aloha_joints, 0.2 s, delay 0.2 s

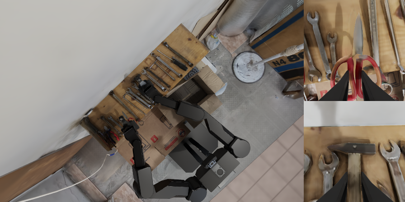R joints -97 -6 99 -20 -100 -28 54, 757 -49 298, 64 -2 -77, -2 -100 0, 21. L joints 116 -29 -111 70 113 28 -71, 608 206 352, 34 -5 -94, -15 -99 -1, 20. Camera 582 17 1472, 2 -3 -100, -70 -71 0
[2.019, -0.514, -1.932, 1.216, 1.964, 0.483, -1.246, 0.20, -1.690, -0.107, 1.726, -0.357, -1.737, -0.483, 0.935, 0.21]

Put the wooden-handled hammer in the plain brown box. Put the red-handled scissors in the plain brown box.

[2.019, -0.514, -1.932, 1.216, 1.964, 0.483, -1.246, 0.00, -1.741, -0.091, 1.723, -0.396, -1.733, -0.507, 1.001, 0.00]
